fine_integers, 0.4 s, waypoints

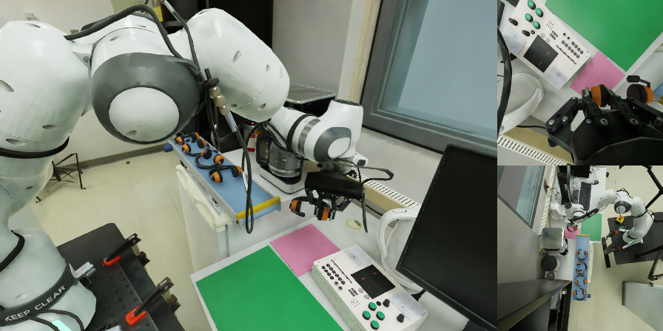R 658 -239 198, 0 0 -100, -41 91 0, 35. Camera 106 -503 697, 59 64 -50, 73 -68 -1
65812,-23936,19840,6527,-30710,-59,3529

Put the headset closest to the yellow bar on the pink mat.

67286,-23301,9173,6523,-30721,-72,4
